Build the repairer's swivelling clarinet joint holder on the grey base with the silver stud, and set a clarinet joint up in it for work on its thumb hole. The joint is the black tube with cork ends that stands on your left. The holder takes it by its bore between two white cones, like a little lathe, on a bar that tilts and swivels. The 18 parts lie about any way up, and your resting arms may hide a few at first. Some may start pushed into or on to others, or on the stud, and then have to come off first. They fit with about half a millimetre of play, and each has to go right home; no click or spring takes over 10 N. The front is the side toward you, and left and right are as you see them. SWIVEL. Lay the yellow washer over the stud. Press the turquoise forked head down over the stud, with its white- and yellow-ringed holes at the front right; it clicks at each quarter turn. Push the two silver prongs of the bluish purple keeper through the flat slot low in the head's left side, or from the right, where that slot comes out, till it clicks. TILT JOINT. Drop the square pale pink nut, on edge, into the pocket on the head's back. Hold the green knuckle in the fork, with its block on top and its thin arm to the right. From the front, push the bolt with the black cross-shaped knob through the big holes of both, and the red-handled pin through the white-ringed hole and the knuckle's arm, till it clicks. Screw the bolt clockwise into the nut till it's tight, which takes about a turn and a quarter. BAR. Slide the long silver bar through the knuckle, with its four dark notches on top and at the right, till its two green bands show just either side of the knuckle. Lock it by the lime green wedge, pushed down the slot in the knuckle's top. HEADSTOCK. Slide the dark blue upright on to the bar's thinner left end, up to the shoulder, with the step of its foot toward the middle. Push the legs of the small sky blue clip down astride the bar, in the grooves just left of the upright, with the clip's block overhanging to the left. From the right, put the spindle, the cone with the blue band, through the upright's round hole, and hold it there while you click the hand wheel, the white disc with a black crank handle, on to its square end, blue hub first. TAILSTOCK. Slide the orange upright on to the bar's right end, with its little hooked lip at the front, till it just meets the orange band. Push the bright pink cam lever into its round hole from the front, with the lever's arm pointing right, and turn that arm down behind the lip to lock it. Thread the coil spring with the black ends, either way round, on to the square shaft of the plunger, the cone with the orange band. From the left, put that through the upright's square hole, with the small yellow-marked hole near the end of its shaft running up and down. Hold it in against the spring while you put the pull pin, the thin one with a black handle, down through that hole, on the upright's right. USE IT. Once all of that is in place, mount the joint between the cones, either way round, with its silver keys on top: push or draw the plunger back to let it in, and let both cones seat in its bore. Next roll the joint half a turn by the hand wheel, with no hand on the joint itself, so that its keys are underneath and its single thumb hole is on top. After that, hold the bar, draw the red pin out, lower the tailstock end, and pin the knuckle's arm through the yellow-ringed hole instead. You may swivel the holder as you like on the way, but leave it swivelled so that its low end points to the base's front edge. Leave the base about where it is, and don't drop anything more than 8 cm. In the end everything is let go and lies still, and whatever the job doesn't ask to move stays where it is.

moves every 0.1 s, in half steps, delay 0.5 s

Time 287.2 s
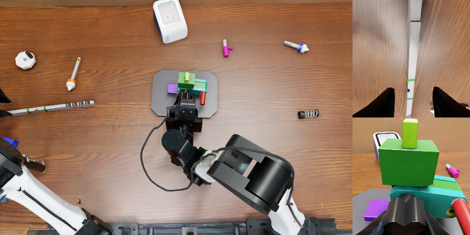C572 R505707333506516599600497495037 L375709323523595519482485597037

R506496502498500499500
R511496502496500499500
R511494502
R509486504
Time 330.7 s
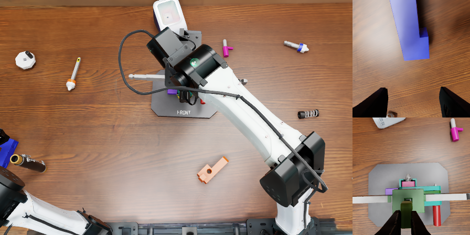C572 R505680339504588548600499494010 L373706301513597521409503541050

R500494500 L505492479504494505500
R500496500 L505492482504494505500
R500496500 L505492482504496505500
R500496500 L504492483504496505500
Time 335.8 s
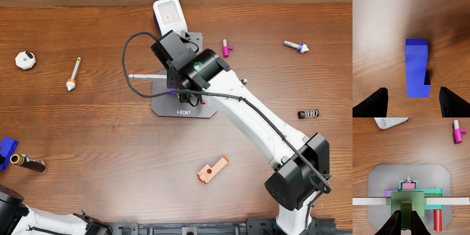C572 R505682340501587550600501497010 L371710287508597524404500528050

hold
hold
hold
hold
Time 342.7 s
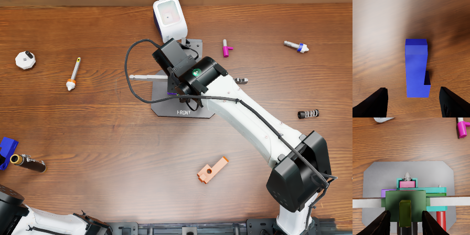C572 R506688339501587549600501496030 L371710287507597524404500528050

L501514506
L502528511500502500500
L502542511
L507552507497504493500
L508548503497502491500
L512556501495502489500
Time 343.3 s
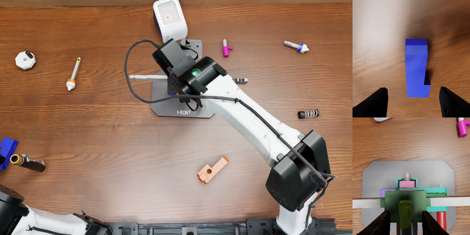C572 R506689339501587549600501496030 L370710287507597524404500528050

L512556503497500491500
L514554505497500491500
L518552502495500489500
L516550501495500489500
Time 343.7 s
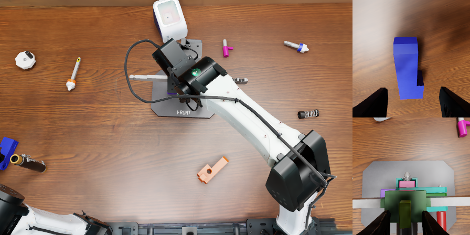C572 R506689339501587549600501496031 L369712289504596526404496529050

L514548500495500489500
L514548500495498489500
L514548500495498489500
L514542500495498489500
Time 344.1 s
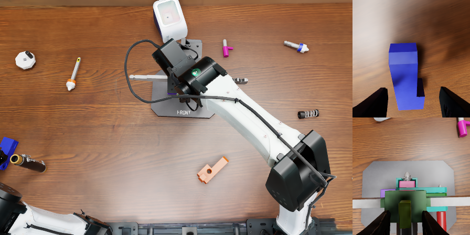C572 R506689339501587549600500496031 L369716290504596526405496530050

L514536497495498489500
L512532496496498492500
L512532496496500492500
L512532496497500491500
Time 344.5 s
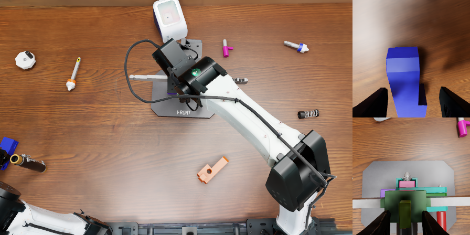C572 R506689339501587549600500496031 L369719290504596526405496530050

L512528496496500492500
L511524498496500492500
L508514498
L503508499
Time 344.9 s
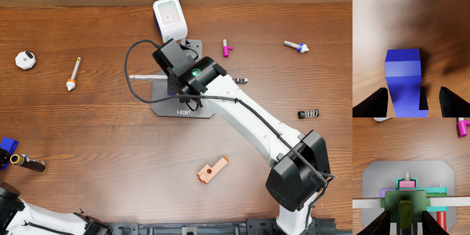C572 R506689339501587549600500496031 L369720291504596526405496530050

hold
hold
hold
hold
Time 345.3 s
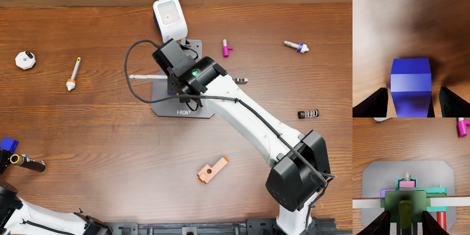C572 R506689339501587549600500496031 L371723290507597525405500530050

hold
L500498500500500500460
L500498500500500500460
L500498500500500500472
L497498501502500501478
L497498501502500501478
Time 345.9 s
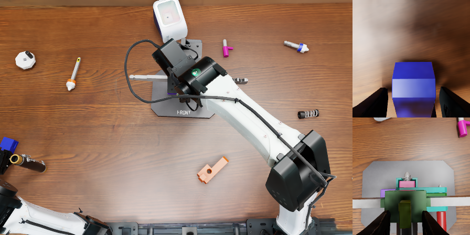C572 R506689339501587549600500496031 L371724290508597524405501530050

L500498500500500500478
hold
hold
hold
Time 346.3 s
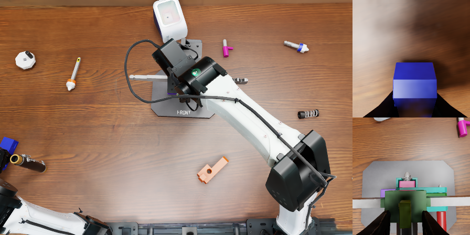C572 R506689339501587549600501496031 L371724290508597524405501530024

hold
R499490494 L499486502
R500478490 L499474502
R497462483501498503500 L497458505
R491446482504494508500 L493440507501502506490
R484446491509482518500 L488436528506516519490
R481446499510470528500 L487434547511530530490
R484450499513460531500 L491440559514540536490
R490462493511456527500 L494450559513546538490
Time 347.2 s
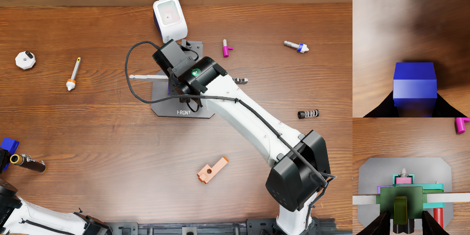C572 R507689338503588547600498496031 L372724290510597523405503530024

R492468490513452523500 L500458553511546537490
R490466486516450523500 L509466547510548536490
R492458483519450522500 L514468543508548534490
R492454480523450523500 L516468545508548534490
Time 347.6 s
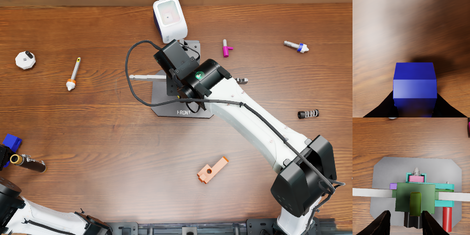C572 R503686338491587549600507505031 L374720293510597523407501537024

R493450478527450521500 L516464545508548537490
R494452474528450519500 L518462544508548537490
R496452471532452517500 L521462544508548537490
R500452468535452517500 L521462544508548537490
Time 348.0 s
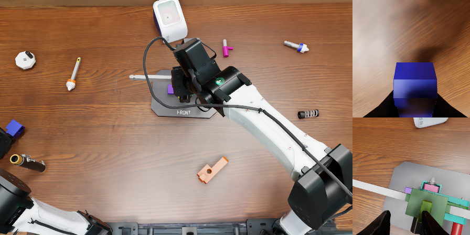C572 R501684338469581551595519526031 L375717303501596529419484557024

R502456465536454515500 L523462545508546537490
R503458463537454513500 L524460543508546537490
R504472459540456513500 L527458542510546538490
R505482457541458511500 L527458542509546540490
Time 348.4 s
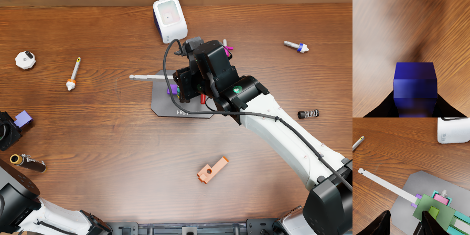C572 R501680337450569552584524549031 L379715311495594534439470573024

R510514454539460510500 L529458539509544540490
R511540452538464509500 L529460539510542538490
R511538456527472504500 L519464525507530532490
R512538455519476501500 L521462526507532532490
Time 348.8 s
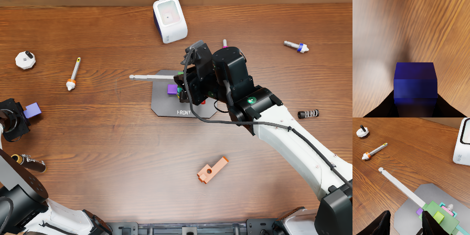C572 R501677335434555551570520568031 L384713320490591540463459583024

R511530459522480503500 L525460531510534536490
R511522469515484503500 L534456538512540540490
R507514478507490500500 L542454538513542541490
R504500491504494501500 L541456535513542541490
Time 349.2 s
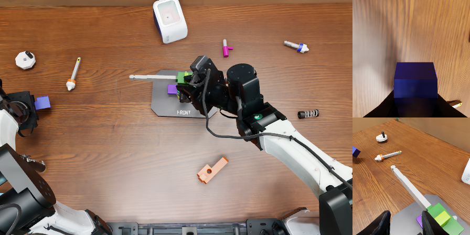C572 R502681330423541549556508582031 L391711327486587547489451586024

R505498493 L542456534512542542490
R505500493 L546456532514540543490
R505500493 L547454530514540543490
R503498495 L550454527514540543490
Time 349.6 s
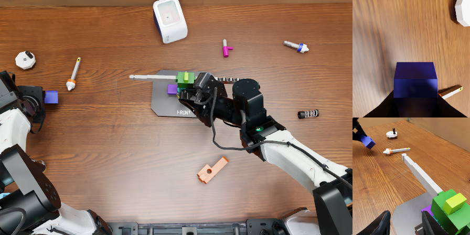C572 R503686325418536545549502587031 L397709333484583554511447584024

R502494497 L548454526516538545490
R501494498 L551454525518538544490
R500494500 L553454522518536544490
R502492501 L555454518518536544490
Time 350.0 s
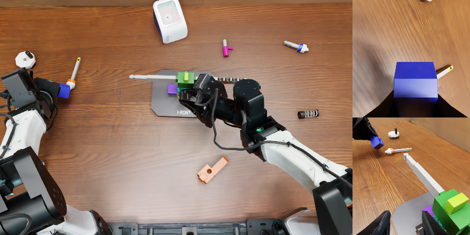C572 R504687324418536544548501588031 L405706339483576563538446575024

R502492501 L558454515518536544490
R500494500 L560452512520534545490
R500494500 L561452510522534546490
R500494500 L562452506522532546490
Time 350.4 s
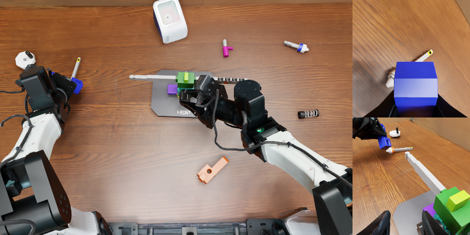C572 R504687324417536544547501588031 L415704344485567572562450560024

R500496500 L561452503522530546490
L562450499524530546490
L563448497527530545490
L562448491527528545490
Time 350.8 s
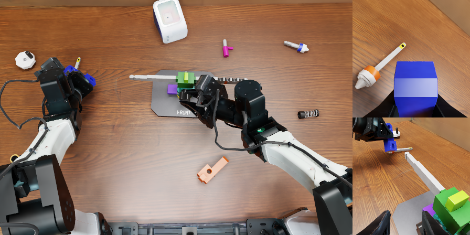C572 R504687324417535544547501588031 L427701348489558581581458541024

L558450486524524543490
L540456488520518535490
L528456490520512528490
L526458491519510525490
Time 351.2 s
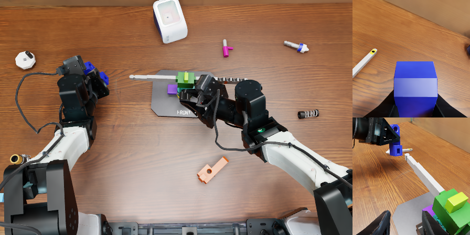C572 R504686324417535544547500588031 L439697349494547588594472521024

L524460490519508522490
L520460492516506519490
L515462493516504516490
L506464495514502512490
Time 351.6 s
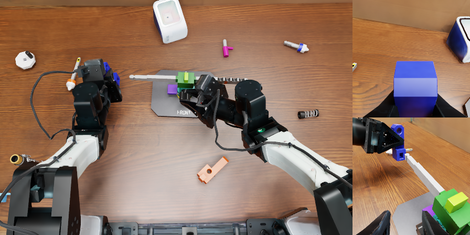C572 R504686324417535544547500588031 L449694347501538592599487505024

L505466496513500509490
L507466497512498508490
L512466496511498505490
L512468496509498504490
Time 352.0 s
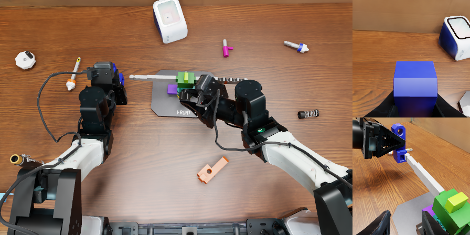C572 R504686324417535544547500588031 L454692346503534594600495498024

L504468498509498504490
L498468499509496504490
L496468499509496504490
L496468499509496504490
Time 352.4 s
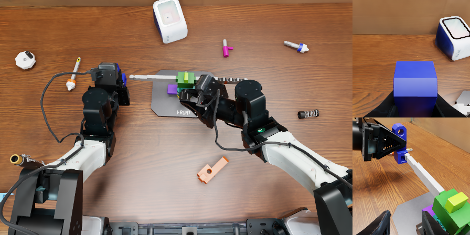C572 R504686324417535544547500588031 L456692346504532595600497497024

L496468499511498502490
L496468499511498502490
L497474498508498503490
L497484498
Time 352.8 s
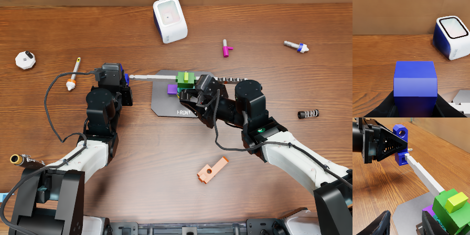C572 R504686324417535544547500588031 L458692346504532595600498496024

L498494499
hold
hold
hold
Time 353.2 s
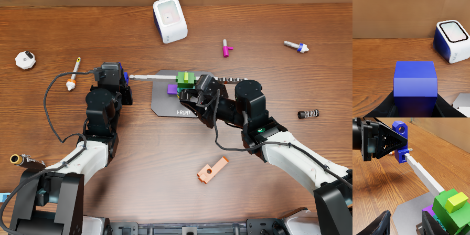C572 R504686324417535544547500588031 L457689346503530595600499497024

hold
hold
L503498502503500499490
L506494502508500498490
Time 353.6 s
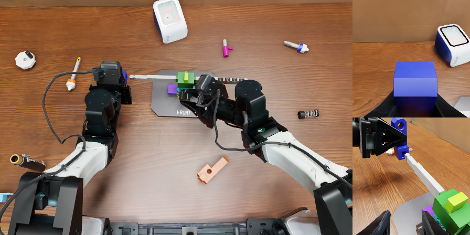C572 R504686324417535544547500588031 L457688346502528596600500498024

L509498501
L509510501
L504518501
L502518501
L499518502
L499518502
L499518502
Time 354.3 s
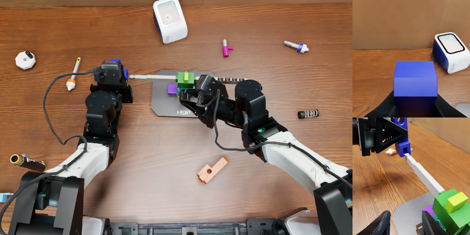C572 R504686324417535544547500588031 L458685346503523597600500497024

L499518502
L499516502
L499512502
L500506500
